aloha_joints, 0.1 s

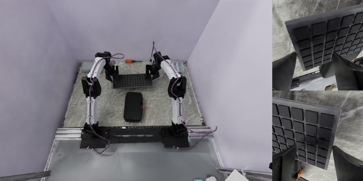R joints 14 132 123 -66 -20 10, 450 -131 110, 18 39 -90, 15 -92 -37, 66. L joints -10 135 133 -83 19 -15, 425 167 121, 2 -34 -94, 8 -94 34, 66. Camera -187 13 955, 51 -2 -86, -2 -100 2
[-0.170, 2.363, 2.324, -1.454, 0.339, -0.269, 0.74, 0.242, 2.295, 2.149, -1.145, -0.341, 0.177, 0.74]

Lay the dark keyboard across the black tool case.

[-0.205, 2.254, 2.206, -1.396, 0.444, -0.279, 0.72, 0.289, 2.115, 1.978, -1.046, -0.420, 0.233, 0.73]
